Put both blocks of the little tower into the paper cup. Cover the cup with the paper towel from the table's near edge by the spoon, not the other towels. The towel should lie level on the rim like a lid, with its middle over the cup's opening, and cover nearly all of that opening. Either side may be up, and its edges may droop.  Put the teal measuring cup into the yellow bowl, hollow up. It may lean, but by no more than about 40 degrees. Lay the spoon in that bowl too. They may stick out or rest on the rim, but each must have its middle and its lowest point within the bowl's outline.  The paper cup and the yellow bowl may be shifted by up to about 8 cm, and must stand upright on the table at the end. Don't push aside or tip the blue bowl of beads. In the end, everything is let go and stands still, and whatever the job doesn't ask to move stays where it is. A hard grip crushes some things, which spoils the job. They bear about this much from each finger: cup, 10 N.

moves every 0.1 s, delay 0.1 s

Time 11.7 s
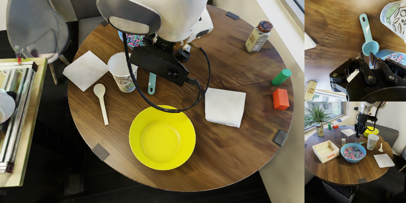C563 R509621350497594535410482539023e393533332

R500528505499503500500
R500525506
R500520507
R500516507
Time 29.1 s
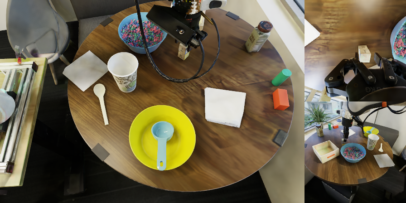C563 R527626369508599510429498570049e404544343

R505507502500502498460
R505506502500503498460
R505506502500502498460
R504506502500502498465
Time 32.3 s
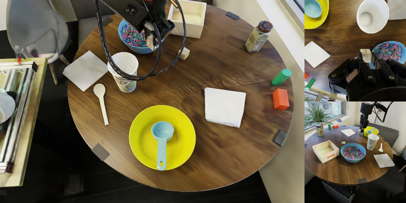C563 R499602351504600505433498574029e378524337

R456490471496497503490
R459490472496497502490
R467489477497497501490
R473489480497496500490
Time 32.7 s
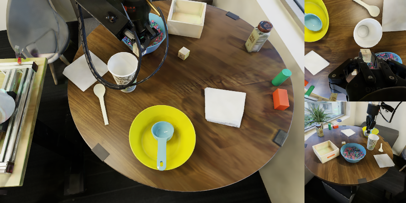C563 R489603345501600503433498574029e370520336

R478489483497496500490
R482490484497497499490
R485490485497497499490
R487490486498497499490
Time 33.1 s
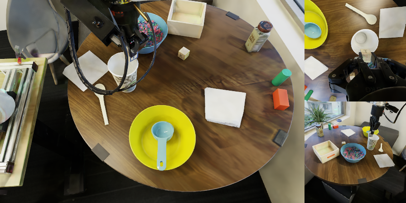C563 R483603342499600503433497574029e365519335

R489489486498497499490
R490489486498497498490
R490488486498497498490
R492488488498496498490
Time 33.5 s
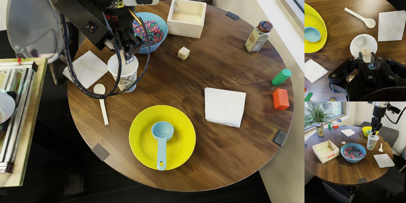C563 R480604341498600502433497574029e363518335

R494487490498496498490
R497486491498496498490
R498486492498497498490
R499486492498497498490
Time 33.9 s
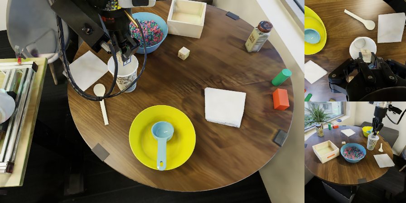C563 R479604340498600502432497573029e362518335

R499488493498498498490
R499491495
R498496498
hold
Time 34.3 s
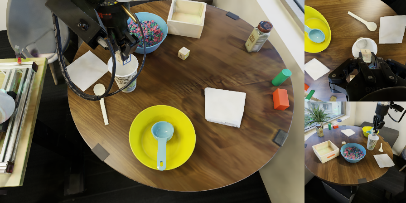C563 R479601338501600501431500572029e360517334

R498502501
R499502501
hold
hold
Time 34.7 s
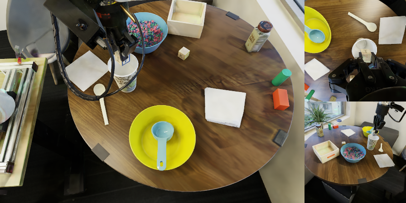C563 R478601338501600500431500572029e359517334

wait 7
R501511501
R501523502
R501533502
R502536501
R503532501
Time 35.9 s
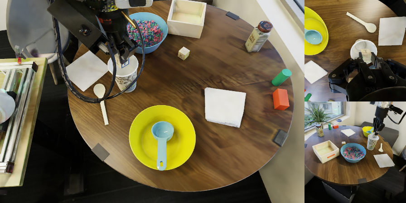C563 R478606338498600500430499572029e361518334

R503526501
R503520501
R503517500
R503512500
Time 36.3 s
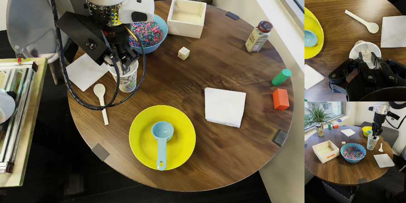C563 R478614338498600500430498572029e363518335

R504511500
R504511500
R504512501
R504514501
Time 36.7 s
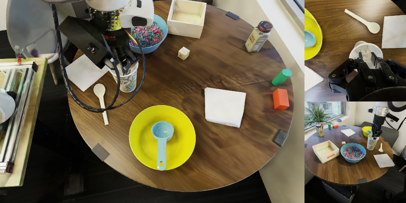C563 R478616338498600500430498572029e363518335

R503512501
R503509500
R503506500
R504504500500500497514
